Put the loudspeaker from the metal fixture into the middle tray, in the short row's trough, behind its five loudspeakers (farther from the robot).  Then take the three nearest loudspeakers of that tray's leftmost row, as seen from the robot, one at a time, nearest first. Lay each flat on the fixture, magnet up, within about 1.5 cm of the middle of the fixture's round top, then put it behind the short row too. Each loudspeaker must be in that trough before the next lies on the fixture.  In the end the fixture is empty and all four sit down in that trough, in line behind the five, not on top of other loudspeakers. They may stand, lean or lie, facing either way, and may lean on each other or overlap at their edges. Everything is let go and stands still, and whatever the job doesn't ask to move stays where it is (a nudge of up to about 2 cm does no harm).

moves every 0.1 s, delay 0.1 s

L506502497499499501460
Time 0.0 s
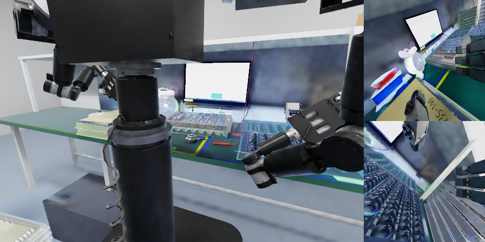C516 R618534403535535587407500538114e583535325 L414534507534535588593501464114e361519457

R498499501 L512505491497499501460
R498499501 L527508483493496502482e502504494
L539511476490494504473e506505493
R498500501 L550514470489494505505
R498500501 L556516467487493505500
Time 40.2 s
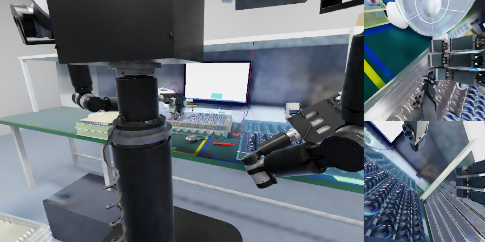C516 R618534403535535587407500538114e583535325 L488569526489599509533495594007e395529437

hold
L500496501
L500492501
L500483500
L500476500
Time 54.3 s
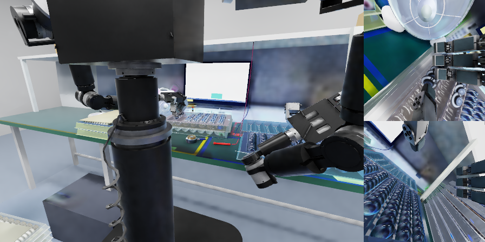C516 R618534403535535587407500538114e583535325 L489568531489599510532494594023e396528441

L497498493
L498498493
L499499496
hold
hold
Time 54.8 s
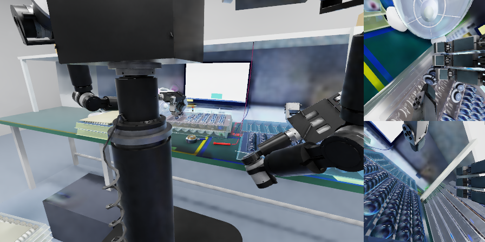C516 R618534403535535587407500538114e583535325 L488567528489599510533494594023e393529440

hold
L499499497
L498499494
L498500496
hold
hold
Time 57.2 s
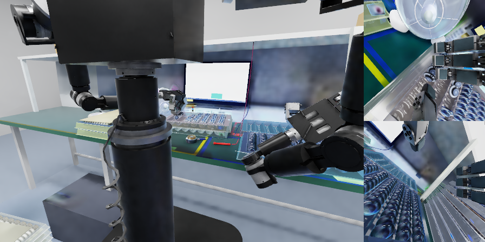C516 R618534403535535587407500538114e583535325 L488565526488599510534495594020e389529441

L506509509
L502508502
L501507499
L500507499
L500503499
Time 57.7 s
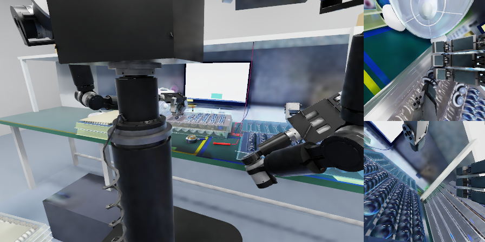C516 R618534403535535587407500538114e583535325 L489569530488599510533495594017e395528441

hold
hold
hold
hold
L500500501500500500492
L501501501500500500492
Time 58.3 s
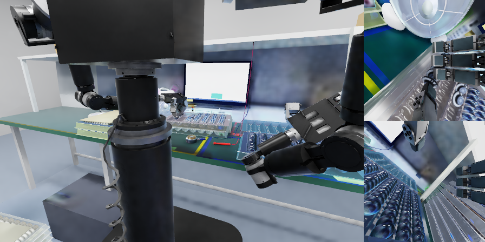C516 R618534403535535587407500538114e583535325 L489569529489599509533495594012e396528441

hold
hold
L500496500
L499491501
L499483501
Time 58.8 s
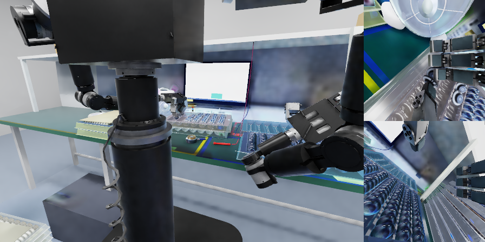C516 R618534403535535587407500538114e583535325 L490568529489599509533495594007e395528441

L500477501
L499481501
L499486502
L500493501
hold
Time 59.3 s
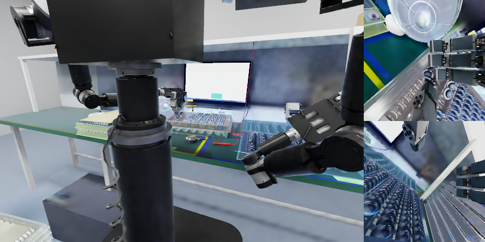C516 R618534403535535587407500538114e583535325 L489560529489599509533495594007e389527446

hold
hold
L502497494499502502500
L503494488499504503500
L506489476499510508500
L509488463497515511500
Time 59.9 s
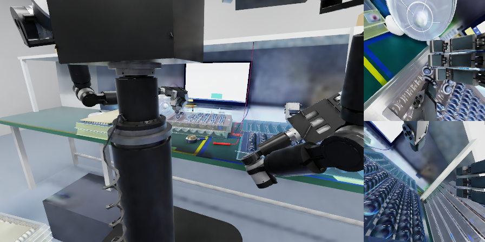C516 R618534403535535587407500538114e583535325 L491558524486599506538499592007e385524451

L510492454499521516500
L513498446498523519500
L516500440496524519500
L517499440496525518500
L518500439495524517500e553488500
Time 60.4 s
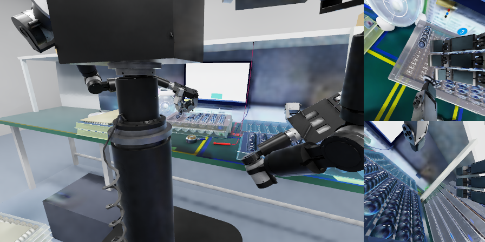C516 R618534403535535587407500538114e583535325 L499556496461591509568522570007e389511467

L519499437494524517500e560486493
L518503439494523516500
L518506442495522515500
L515514451496519513500
L512518460496515511500
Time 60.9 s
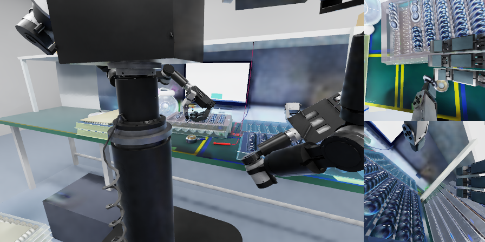C516 R618534403535535587407500538114e583535325 L508559468442579519579549538007e416503465

L508515472497510508500
L506509481498506504500
L503504492
L501500497
hold
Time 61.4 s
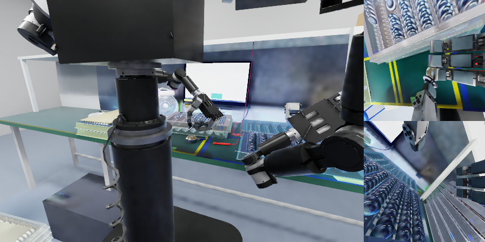C516 R618534403535535587407500538114e583535325 L512566455436572526577560521007e432496458

hold
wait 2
L501509500
L502519501
L502519500
L502517499
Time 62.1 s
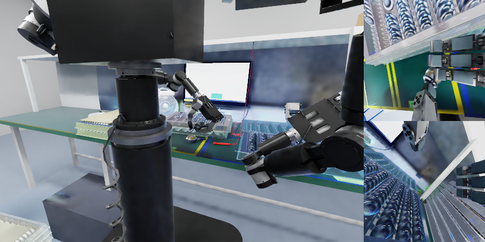C516 R618534403535535587407500538114e583535325 L513570456437573527577560522007e433495457

L501509499
Le498503499
hold
hold
hold
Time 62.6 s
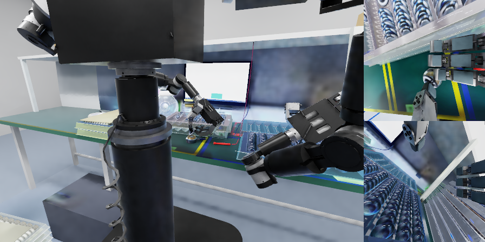C516 R618534403535535587407500538114e583535325 L513573456437573527577559522007e434496455

L503499501500503493540
L505497502500505486540
L502495503500508479514
L497495504500511474500
L494495501500507482500
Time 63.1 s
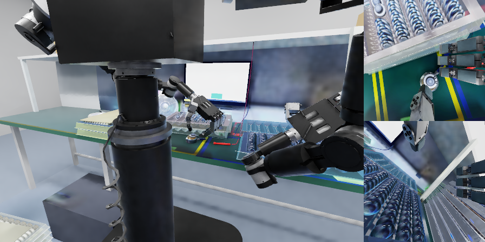C516 R618534403535535587407500538114e583535325 L515571457460585534592537513049e425505456

L493496500499503491500
L496499501500502496500
L499498500
hold
hold
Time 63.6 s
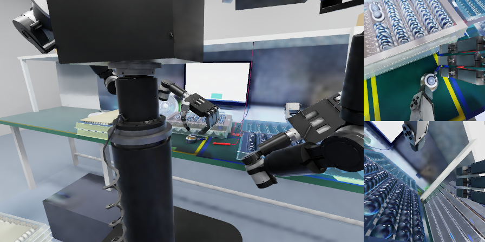C516 R618534403535535587407500538114e583535325 L514569457474590536597524508049e416511456

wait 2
L499506501
L498512501
L500513500
L502512500
L505508500
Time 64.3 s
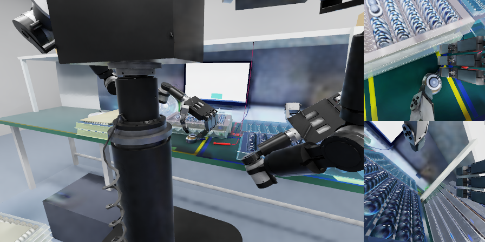C516 R618534403535535587407500538114e583535325 L513574458474589537596525508049e416512455

L506506499
L504504499
L502503500
L501502500
hold
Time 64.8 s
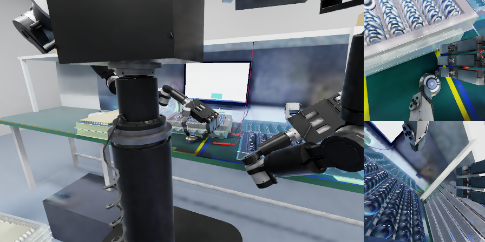C516 R618534403535535587407500538114e583535325 L514577457473590535596526508049e419511454

hold
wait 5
L501501501500501499474
L501500501500501499474
hold
hold
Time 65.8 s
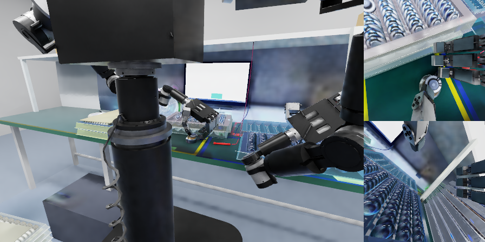C516 R618534403535535587407500538114e583535325 L515576458475590536597524507023e420510454

hold
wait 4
L500491500
L500483500
L500480501
L500480501
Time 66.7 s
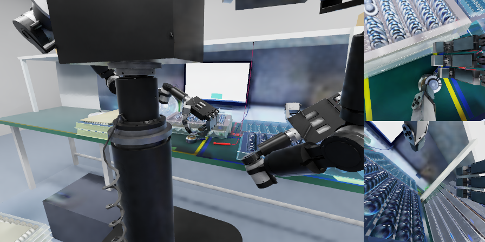C516 R618534403535535587407500538114e583535325 L515572457474590535597524508022e419511454

L500489501
L500497501
hold
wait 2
L500494505501497499500
L500487510501495499500
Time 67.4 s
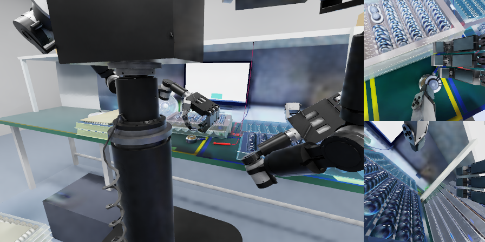C516 R618534403535535587407500538114e583535325 L515567457475590535597524508022e417510456

L499477523502488498500
L499467536504481497500
L498474553506474495500
L498486562507469494500
L496494566507467494500
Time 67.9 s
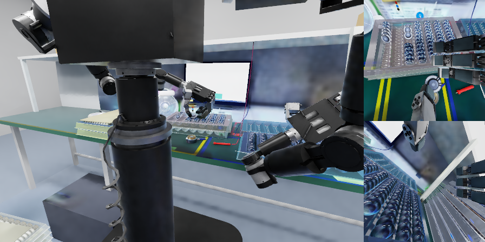C516 R618534403535535587407500538114e583535325 L515554472470590532592518536022e408512460

L497498567507467494500e490515485
L497500568507466494500e503516477
L498500565507466494500
L498506558506470495500
L498513551505474496500
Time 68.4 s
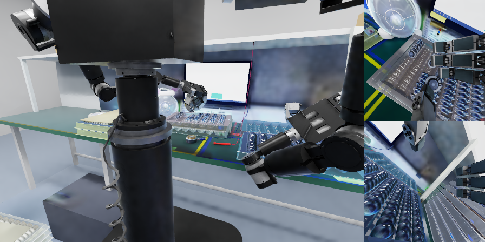C516 R618534403535535587407500538114e583535325 L512553511463591520549501587022e406519452

L499513534504482497500
L499513518502490499500
L500506507500496499500
L500501502
hold
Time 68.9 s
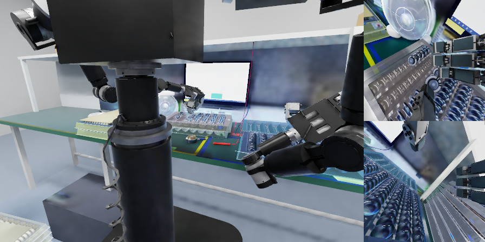C516 R618534403535535587407500538114e583535325 L511559524461591514527496596022e415520443

Le502501496
Le502501495
hold
hold
hold
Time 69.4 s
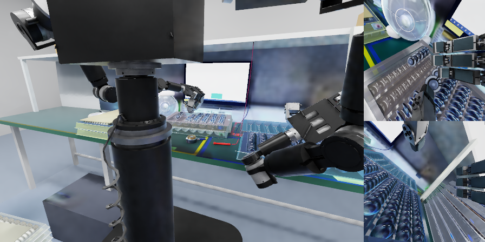C516 R618534403535535587407500538114e583535325 L511558524462591515527495596022e415520443

L500507499
L501514498
L501516499
L500514501
L500507501
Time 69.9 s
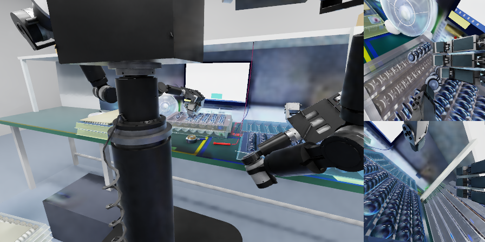C516 R618534403535535587407500538114e583535325 L511565523462591514527497596022e414520444

hold
hold
hold
L500499500501500500523
L500500500501500500523
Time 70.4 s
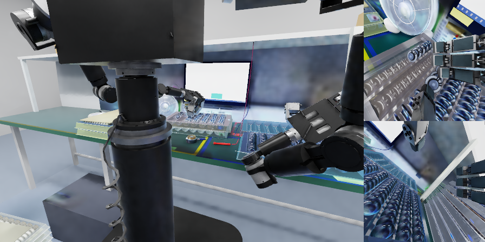C516 R618534403535535587407500538114e583535325 L511565523462591514527496596030e413520444

L500500500500500500507
hold
hold
hold
hold
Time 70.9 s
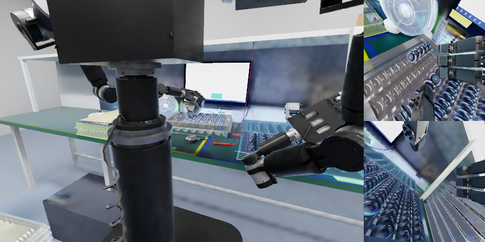C516 R618534403535535587407500538114e583535325 L511565524462591515527495596044e413521444

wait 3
L499494500
L500487500
L499474495499501497500
L499463490498502495500
L497462481496504490500
L496465472494505487500
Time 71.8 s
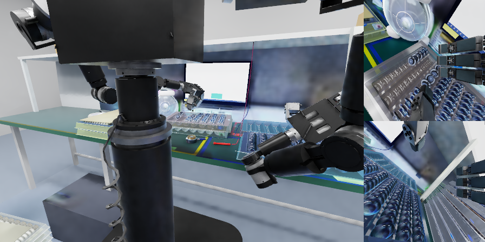C516 R618534403535535587407500538114e583535325 L511551521469594515529495596044e413522442

L496475478496504490500e485509492
L497486486497503494500
L499494494498501497500
L500498499
hold
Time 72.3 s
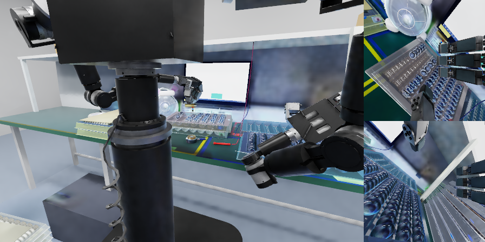C516 R618534403535535587407500538114e583535325 L511542512482598510533496594044e407525439

hold
hold
hold
hold
hold
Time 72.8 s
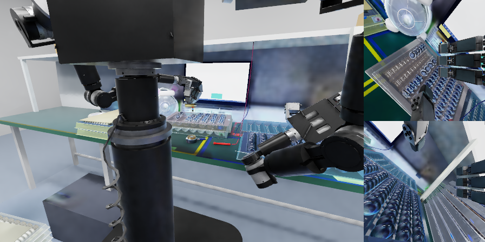C516 R618534403535535587407500538114e583535325 L510542512482598510533496594044e407525439

hold
hold
hold
hold
hold
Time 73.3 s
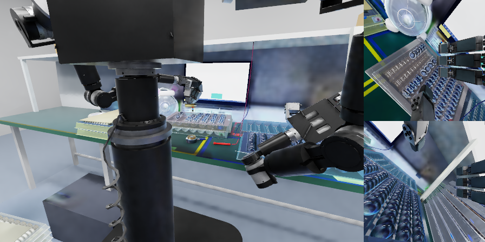C516 R618534403535535587407500538114e583535325 L510542512482598510533496594044e407525439

hold
hold
hold
hold
hold
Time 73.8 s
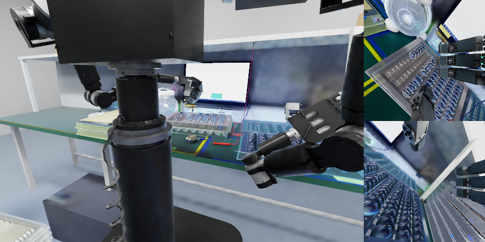C516 R618534403535535587407500538114e583535325 L510542512482598510533496594044e407525439

done
